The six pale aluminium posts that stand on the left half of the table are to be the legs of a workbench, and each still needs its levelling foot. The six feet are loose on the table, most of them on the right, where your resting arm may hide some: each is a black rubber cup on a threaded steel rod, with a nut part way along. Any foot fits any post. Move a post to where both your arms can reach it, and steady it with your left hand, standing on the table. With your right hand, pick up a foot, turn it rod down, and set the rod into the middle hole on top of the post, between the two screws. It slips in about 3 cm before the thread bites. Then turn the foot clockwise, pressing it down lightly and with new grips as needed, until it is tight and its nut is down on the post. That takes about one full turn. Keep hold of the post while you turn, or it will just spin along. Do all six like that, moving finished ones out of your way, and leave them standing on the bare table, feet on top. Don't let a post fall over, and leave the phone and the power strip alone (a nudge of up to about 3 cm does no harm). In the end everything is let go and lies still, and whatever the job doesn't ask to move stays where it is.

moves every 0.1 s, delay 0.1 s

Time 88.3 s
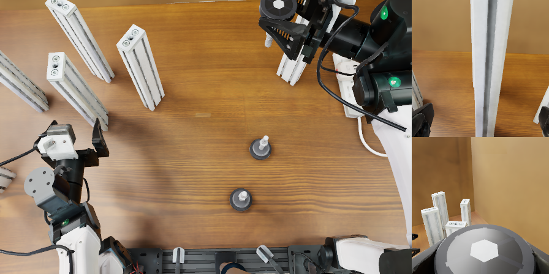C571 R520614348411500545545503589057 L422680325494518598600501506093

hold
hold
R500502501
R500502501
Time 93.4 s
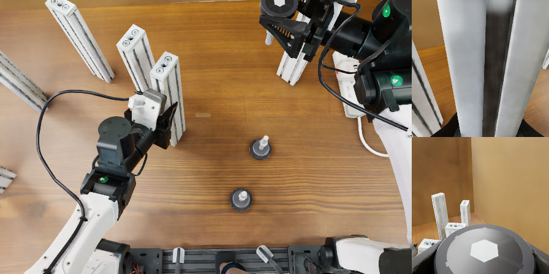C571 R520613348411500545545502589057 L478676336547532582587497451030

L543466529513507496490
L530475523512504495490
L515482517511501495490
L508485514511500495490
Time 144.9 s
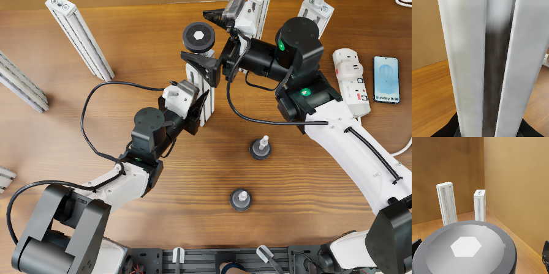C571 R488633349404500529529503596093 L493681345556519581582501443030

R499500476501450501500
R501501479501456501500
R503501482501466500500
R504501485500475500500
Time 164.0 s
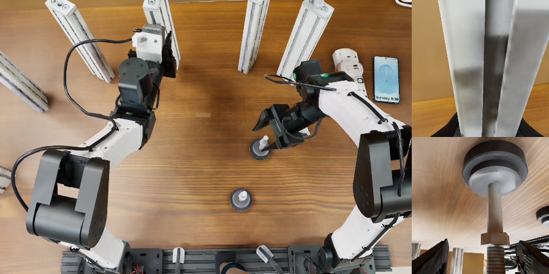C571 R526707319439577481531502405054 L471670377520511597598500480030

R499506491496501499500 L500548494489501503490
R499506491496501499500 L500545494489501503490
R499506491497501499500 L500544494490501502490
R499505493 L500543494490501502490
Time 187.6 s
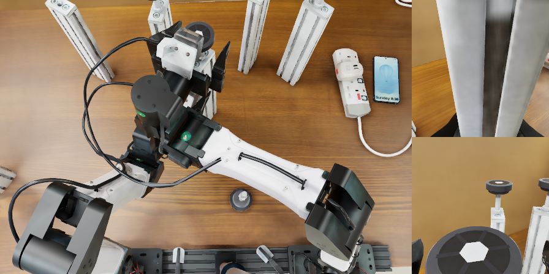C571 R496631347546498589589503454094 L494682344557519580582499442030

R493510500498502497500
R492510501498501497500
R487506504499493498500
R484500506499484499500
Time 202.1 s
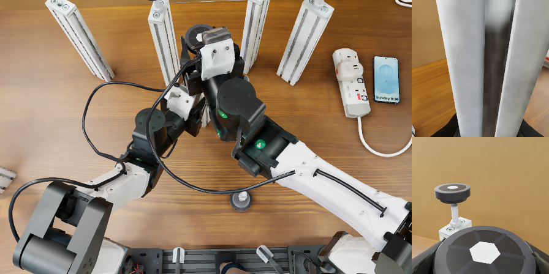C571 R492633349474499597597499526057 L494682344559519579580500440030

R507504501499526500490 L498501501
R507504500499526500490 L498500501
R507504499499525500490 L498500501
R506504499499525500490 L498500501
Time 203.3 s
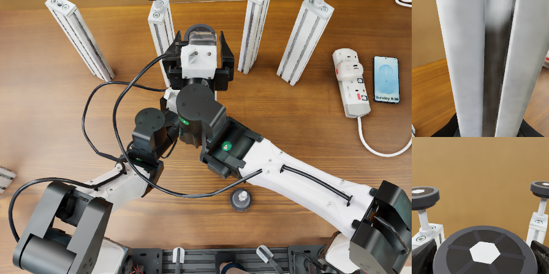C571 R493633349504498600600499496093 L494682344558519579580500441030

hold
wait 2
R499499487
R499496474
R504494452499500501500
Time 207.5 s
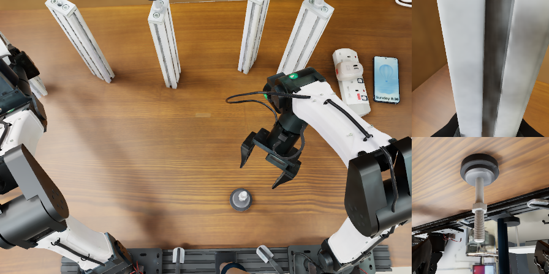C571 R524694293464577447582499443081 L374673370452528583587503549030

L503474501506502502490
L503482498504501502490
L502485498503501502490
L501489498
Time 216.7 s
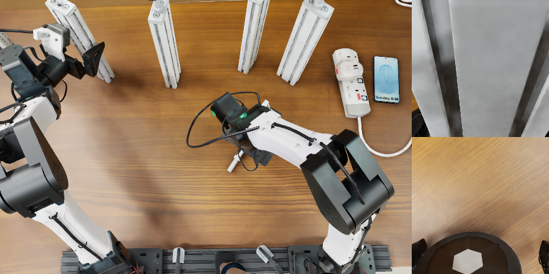C571 R525724323518596520580497441088 L421681382549519585587499451093

R493494505499498504500
R496496503
R498498502 L501502499
R500499501 L501502499
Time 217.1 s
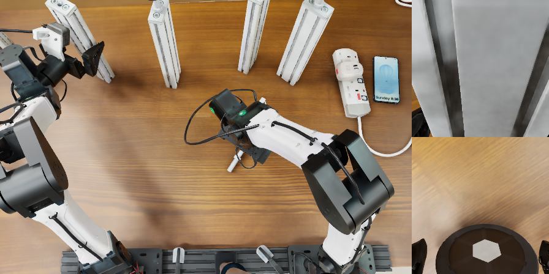C571 R522723323514597519582499443088 L421681382548518586587499451093

R501499501 L501502499
R501499501 L500502499
L500502499
L501502499
L501502499
L501502499
L501502499
L501502499
L500502499
L500502499
L501502499
L501502499
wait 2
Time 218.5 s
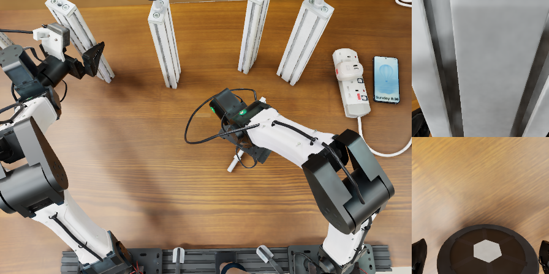C571 R523723323514597519582499443088 L421681382548518586587499451093

hold
R501499501501500499460 L500500500500500500460
R501499501501500499460 L500500500500500500460
R501499501501500500478 L500500500500500500471
R500500501501500500488 L501500499499500500483
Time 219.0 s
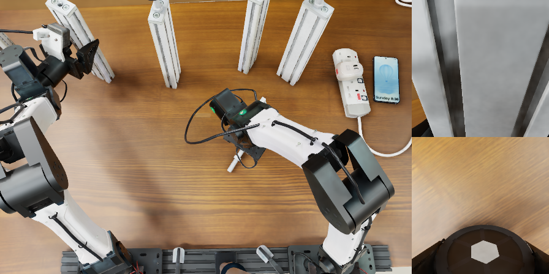C571 R523723323514597519582499443057 L421681382548518586587499451061

R500500500500500500488 L501500499500500500484
R500500500500500500488 L500500499500500500484
R500487500 L500490499
R500475500 L500479499
R498450505506496502490 L501463500
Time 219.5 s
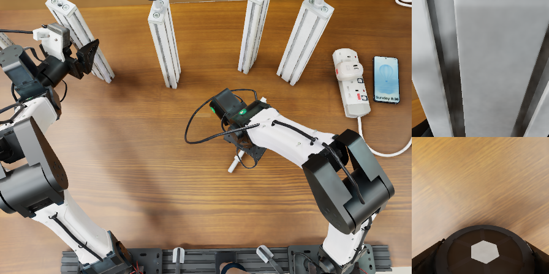C571 R524721322517597515582495443057 L421681381548519585587499451061

R494428510512492505490 L500447501
R493418515520485508490 L506441497504500501490
R493421517525478508490 L512433494508500502490
R497433513526474506490 L530434483511500504490
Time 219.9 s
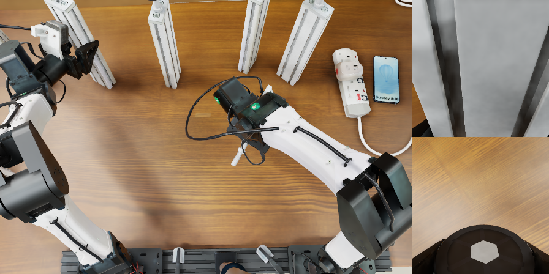C571 R523698326507594534587512451057 L422681380548527584588490453061

R500444508525471503490 L547436472513500504490
R503455503523471500490 L563441463513502504490
R502457503523470499490 L567446461513502503490
R502457503523470500490 L566450462512501503490
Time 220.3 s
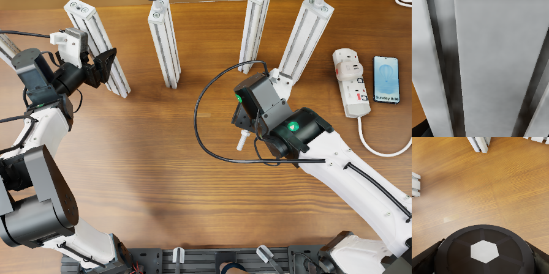C571 R522680331490580559593528478057 L437677370548528583587492452061

R499456502523469500490 L563453463512500502490
R496457502523468501490 L562454466513501502490
R492457502523466501490 L561455467513501501490
R490457501523465501490 L562456471513501500490
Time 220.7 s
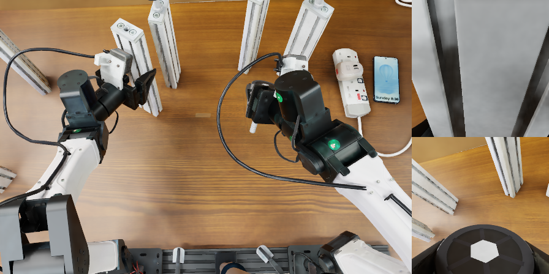C571 R524659336468556576593533515057 L465676354553530580584494446061

R487456500524464501490 L563457473513501499490
R485454499524464502490 L560460483512501498490
R483450498525463503490 L556463491512499497490
R482442500527462504490 L538470504512496496490
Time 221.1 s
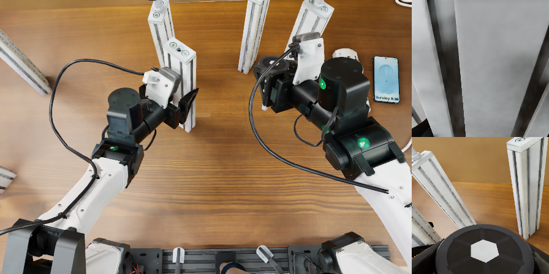C571 R525647341450538577586528542057 L486676345559530575580497439061

R481434502529462505490 L522481514511494496490
R478434503528461506490 L506495515508493497490
R475438502526460505490 L498500513507493497490
R467453497520459504490 L496496509507495497490
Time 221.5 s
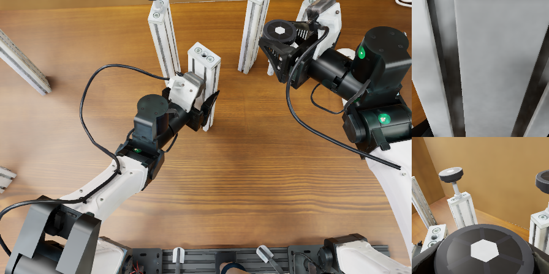C571 R522624348424510564565513575057 L495681346557528578581499441061

R461467491515458503490 L499491507508498496490
R458482486509460503490 L500492505507498497490
R458489484507462502490 L500496504505499498490
R456495481504464501490 L500499504503499498490
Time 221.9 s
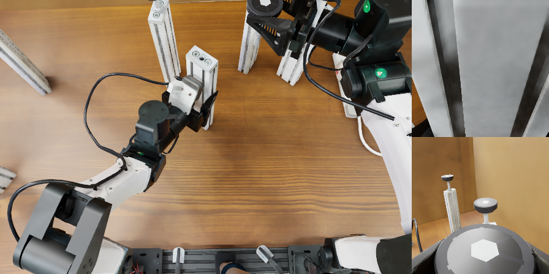C571 R512616351407501536536505593057 L495682347557522579581500442061

R455497480504465501490 L499502503
R458499480504467501490 L499502502
R462502481503469501490 L499501501
R475502483502478501490
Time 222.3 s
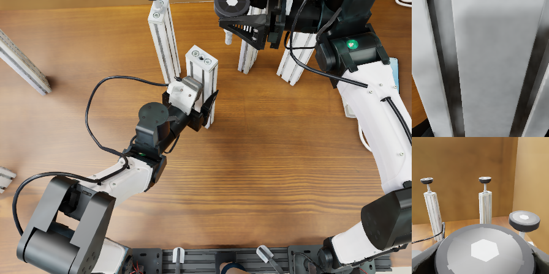C571 R498616349400500507507503600057 L495682347557520580581500442061

R487501485501485501490
R495497488502490501490 L499501501
R497496490502493500490 L499501501
R497498492501494500490
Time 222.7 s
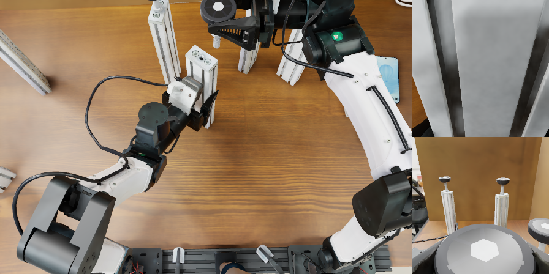C571 R495616347400499499499503600057 L495682347557520580581500442061

R497500493501494500490
R497501495501495500490
R497501496501497500490
R498500498
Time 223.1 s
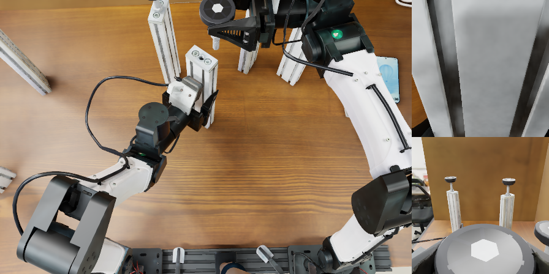C571 R495616346400499495495502600057 L495682347557520580581500442061

hold
hold
hold
hold
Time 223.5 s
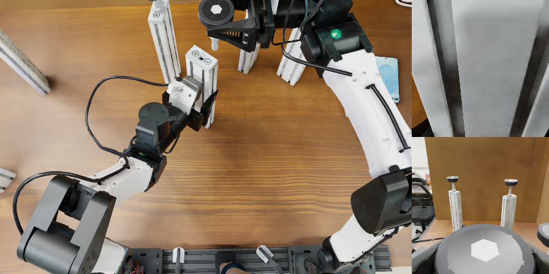C571 R494616346400499494494502600057 L495682347557519580581500442061

hold
R493505500499498500490
R486509500499495500490
R483514500499493500490
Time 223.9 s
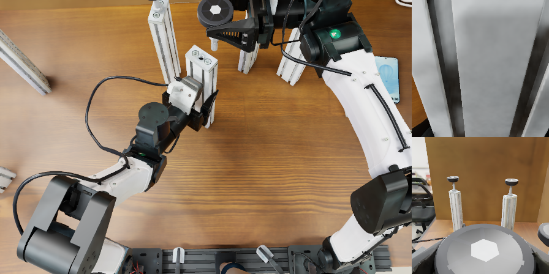C571 R493617346400499492492502600057 L495682347557519580581500442061

R485516500500493501490
R491514499500495501490
R496514498498497500490
R499518498495498499490
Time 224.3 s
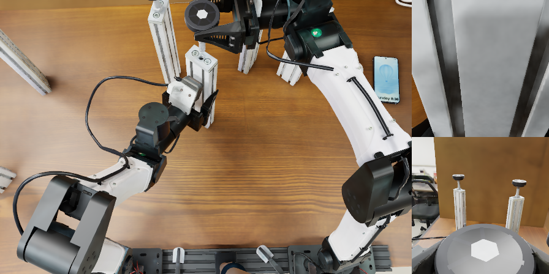C571 R489620346401498486486498599057 L495682347557519580582500442061

R500523499495499498490
R500521500494500498490
R500516500495500499490
R500513500496500499490
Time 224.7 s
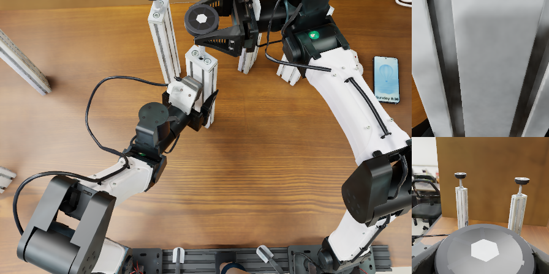C571 R488622345401498485485498599057 L495682347557519580582500442061

R500512500495500499490
R500512500495500498490
R500512500495500498490
R500509500497500499490
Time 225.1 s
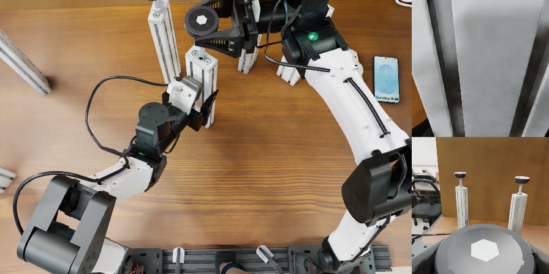C571 R488623345401498485485500599057 L495682347557519580582500442061

R500505500
R500503500
hold
hold
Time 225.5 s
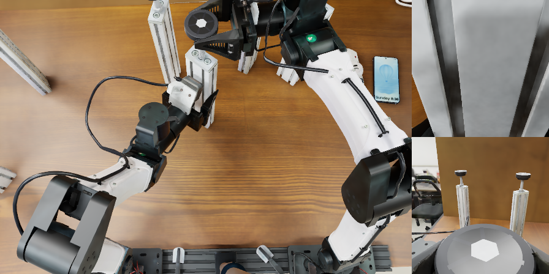C571 R488625345401499485485502599057 L495682347557519580582500442061

hold
R501503500
R501505499
R501507499
R501507500
R501503500500500500490
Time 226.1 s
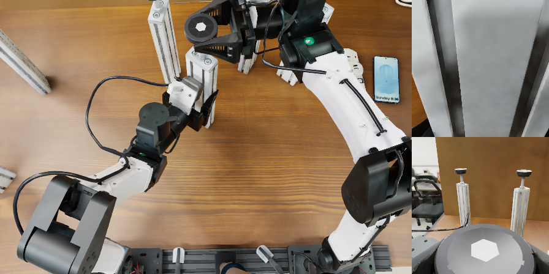C571 R488628345401499485485503599057 L495682347557519580582500442061

R501503500
R501505500499500500490
R501506500
R501507500
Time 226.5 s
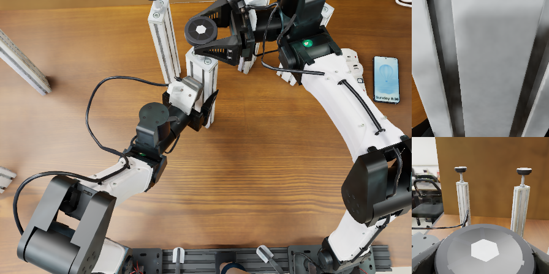C571 R488630345401499485485503599057 L495682347557519580582500442061

R501507500
R501507500
R501507500
R501509500
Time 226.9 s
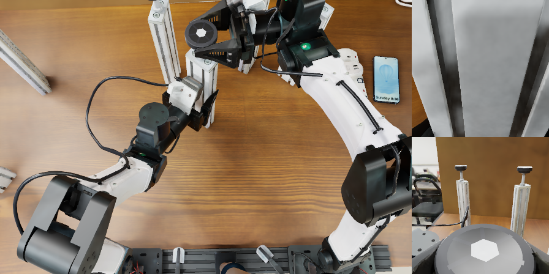C571 R488632345401499485485502599057 L495682347557519580582500442061

R501511501
R501514501497501499490
R500500500500500500490
hold
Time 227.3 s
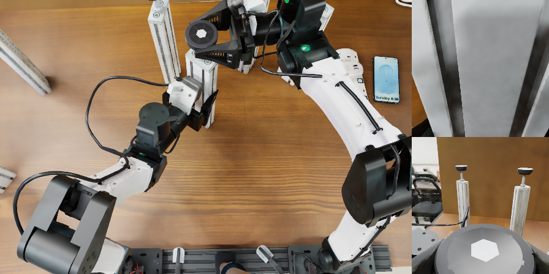C571 R488632345401498485485500599057 L495682347557519580582500442061

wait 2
R499504506499507500490
R498507513498515499490
R499508515498525499490
R501507518498533499490
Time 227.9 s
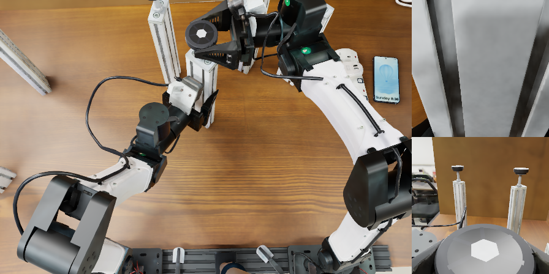C571 R488632345400498493493501600057 L495682347557519580582500442061

R503507519499540500490
R506507519499544500490
R508507520498547499490
R511507519499548499490
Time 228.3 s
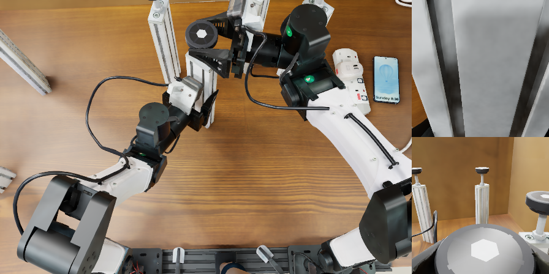C571 R489632347403498526526501597057 L495682347557519580582500442061

R513507518499549499490
R515507517499549499490
R517507515499549499490
R519507512499549498490
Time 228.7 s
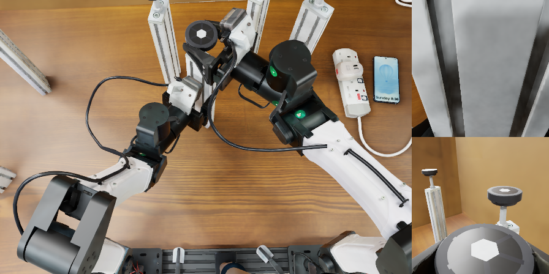C571 R490632348424498565565502576057 L495682347556519580582500442061

R520507509499549498490
R522507507499549498490
R522507505499548498490
R520506504499547498490
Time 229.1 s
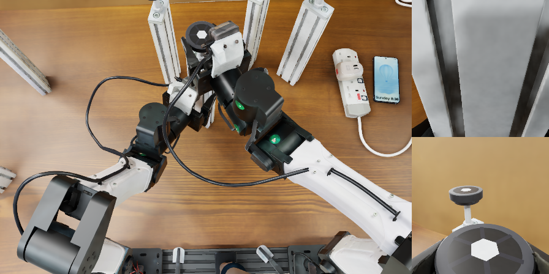C571 R492632349459498591591502541057 L495682347557519580581501442061

R519506502499547498490
R518506499499547498490
R515506498499546498490
R513505496499545498490
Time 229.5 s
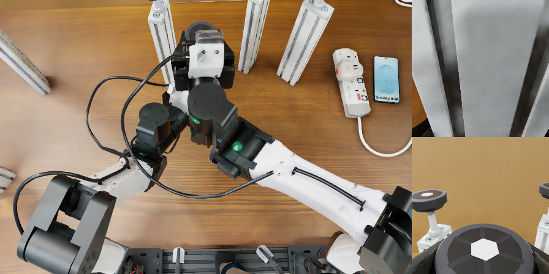C571 R494632349506498600600502495057 L495682347557519580582500442061

R510505496499540498490
R507505496499535498490
R505505496498526498490
R503505497498519498490
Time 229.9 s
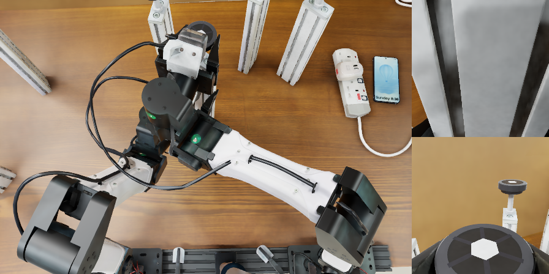C571 R495632349540498592592501460057 L495682347556519580582500443061

R502505497499511499538
R500505497499507499538
R500503497499505499522
R501498498500503500500
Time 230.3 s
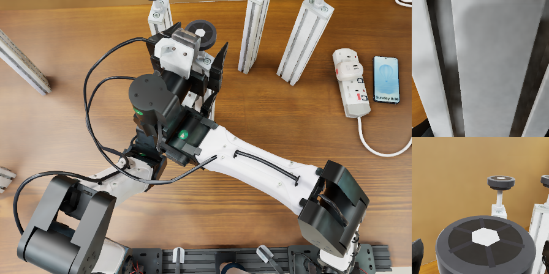C571 R495634348546499589589498454094 L495682347556519580582500443061

R501496498
R500496498
R494495502501494501500
R487493505501485501500
